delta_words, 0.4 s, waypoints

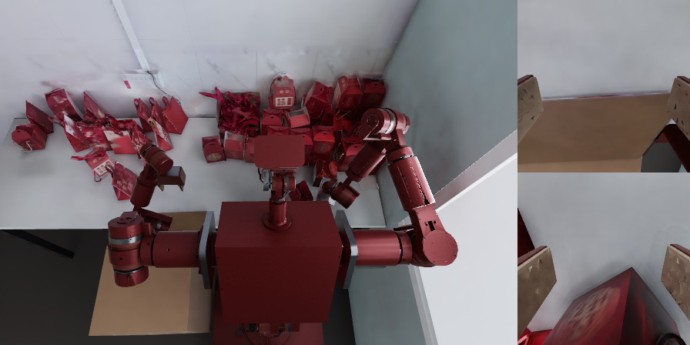R 255 1183 494, 6 98 19, -32 20 -93, 62. L -361 1118 532, 1 100 0, 100 -1 -2, 74. Camera 1245, 0 88 47, 100 0 0

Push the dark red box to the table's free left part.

R left 59 up 1 away 14 tipaway 1 ccw 3 tipleft 6 close 1 L right 0 tipaway 0
